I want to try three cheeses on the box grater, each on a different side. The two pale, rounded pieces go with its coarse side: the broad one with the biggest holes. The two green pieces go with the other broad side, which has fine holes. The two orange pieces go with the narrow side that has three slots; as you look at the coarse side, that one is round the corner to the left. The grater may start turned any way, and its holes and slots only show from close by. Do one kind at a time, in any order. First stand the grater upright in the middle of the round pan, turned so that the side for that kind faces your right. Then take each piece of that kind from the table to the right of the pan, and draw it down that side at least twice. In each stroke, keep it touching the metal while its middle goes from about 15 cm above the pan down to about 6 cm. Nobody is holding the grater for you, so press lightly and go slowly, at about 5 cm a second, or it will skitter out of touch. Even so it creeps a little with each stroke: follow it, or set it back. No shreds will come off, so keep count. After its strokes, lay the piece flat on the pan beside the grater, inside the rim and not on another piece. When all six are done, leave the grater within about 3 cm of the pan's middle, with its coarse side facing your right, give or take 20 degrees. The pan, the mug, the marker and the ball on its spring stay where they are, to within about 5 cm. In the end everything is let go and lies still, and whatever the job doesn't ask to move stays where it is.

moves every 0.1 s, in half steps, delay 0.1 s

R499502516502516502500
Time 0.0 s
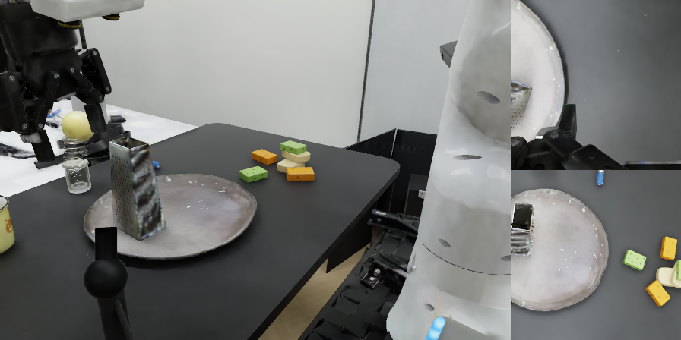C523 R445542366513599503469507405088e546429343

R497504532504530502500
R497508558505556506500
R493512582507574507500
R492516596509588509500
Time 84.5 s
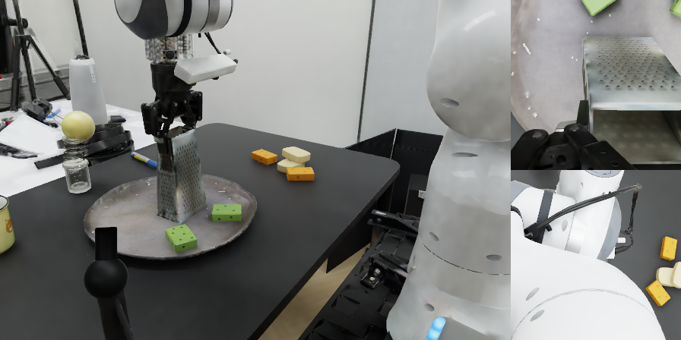C523 R460569438501600500447500415069e530437368

R498496502
R498496502
R498496502
hold
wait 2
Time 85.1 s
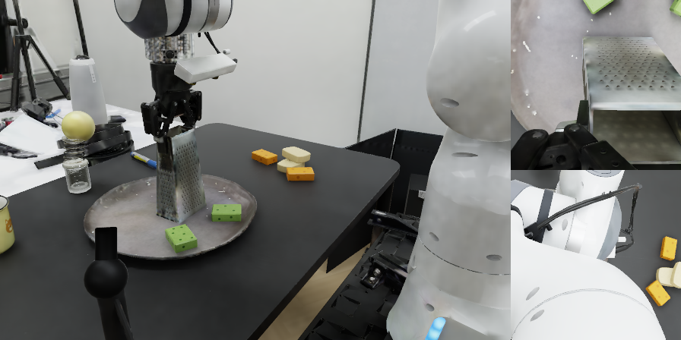C523 R459568439500600500448500415069e530437368

hold
hold
hold
R502500498498500500519
R502500498498500500519
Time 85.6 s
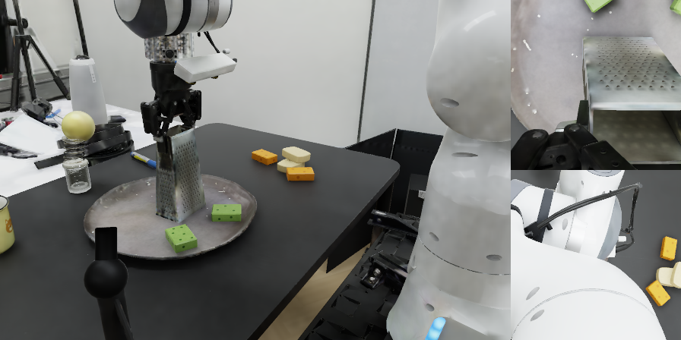C523 R459568439500600500448500415069e530437368

R502500498498500500519
R504500498498500500513
R504502498
R504502498
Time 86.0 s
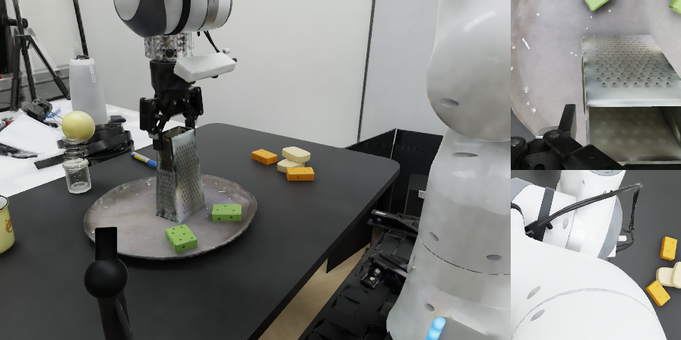C523 R459568439500600500448500415088e530437368

R504502498
hold
hold
hold
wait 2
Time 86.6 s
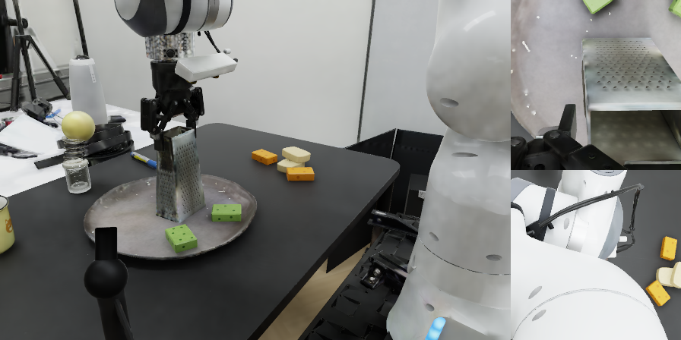C523 R460568439500600499448500415088e530437368

R500486498
R502470496
R502446494
R504424494
R506412502
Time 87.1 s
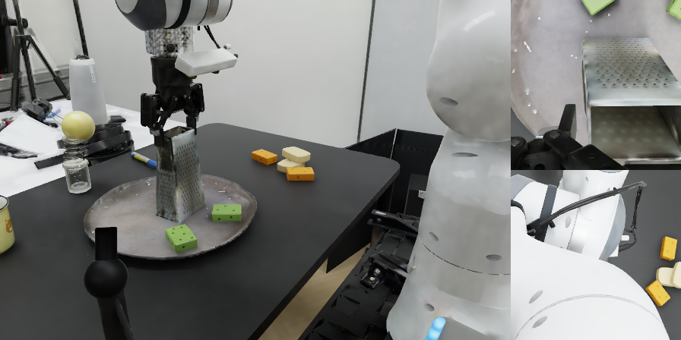C523 R460564438500600499448499415088e532436367

R505410510
R523426540502504498500
R541444568502506498500
R566474606502510498500
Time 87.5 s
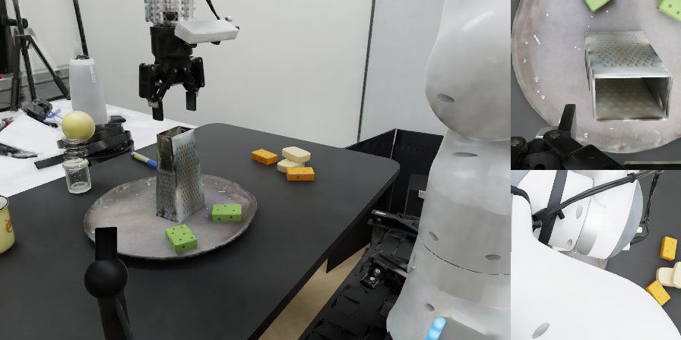C523 R461551441499600498446498416088e537434365

R584496631502512498500
R589522646502514496473
R584542649500514496473
R573568644500514498477
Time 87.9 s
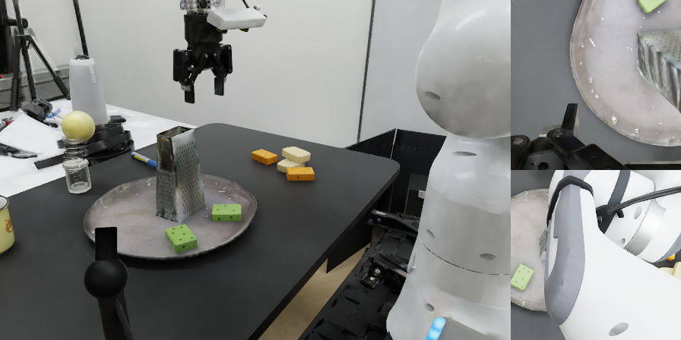C523 R477550461499600500441499419076e538435370

R565584644500514498486
R559600641500514498495
R555610643502514498500
R553616643502514498500
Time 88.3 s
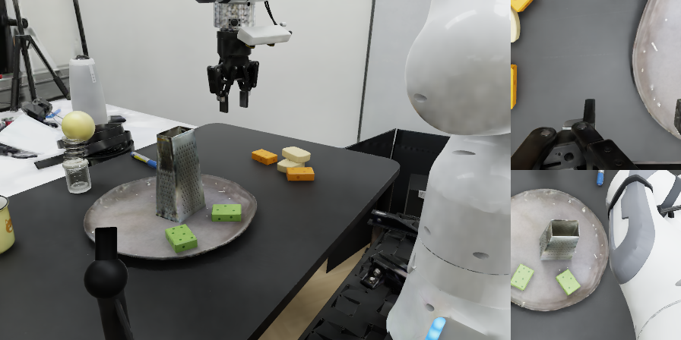C523 R489561479500600498435498424062e534442382

R554618645504514498500
R554618645504514498500
R556616647504514498500
R547614634506512498500
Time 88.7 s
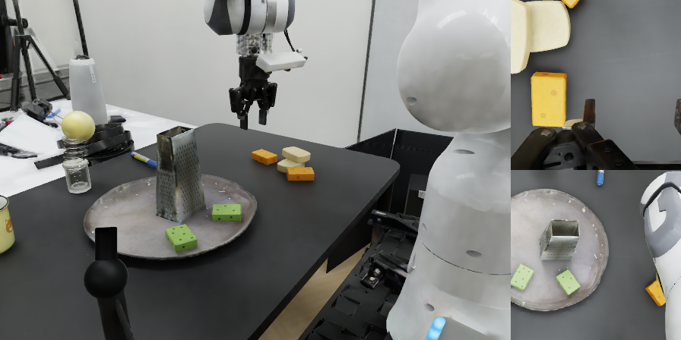C523 R500577496500600497429498430062e531454397

R540612624506510500500
R522596596506506500500
R508582573
R494564548
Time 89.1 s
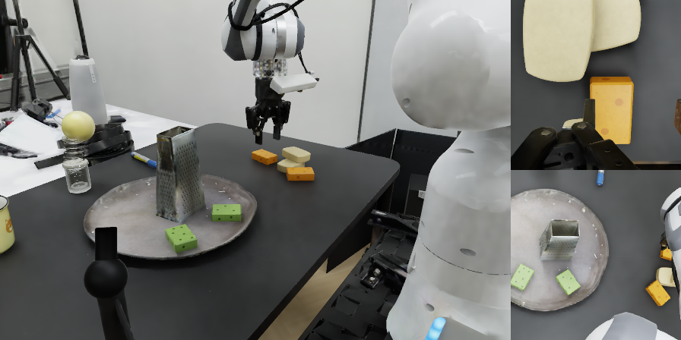C523 R508591509500600497426498433062e531467407

R488550529
R486532521
R488520519
R490512519
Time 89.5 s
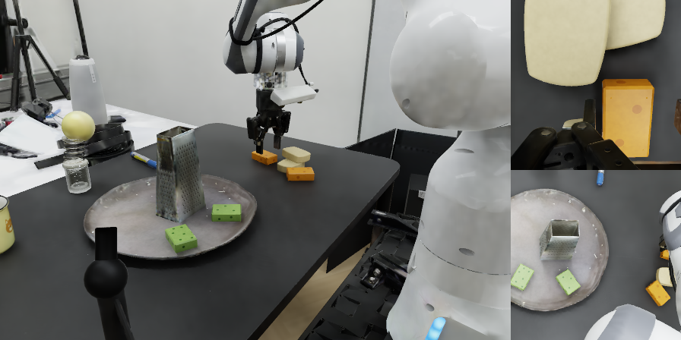C523 R507597510500600497426498433062e530472410

R490508519
R492508519
R493510517
R493510513
